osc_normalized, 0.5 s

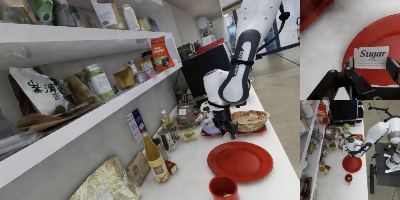R 524 -72 84, 2 -1 -100, -78 63 -2, 56. Camera 391 630 548, 57 -80 -21, -80 -48 -36

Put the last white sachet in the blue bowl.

[0.170, -0.294, 0.064, 0.002, -0.001, -0.336, 0.63]
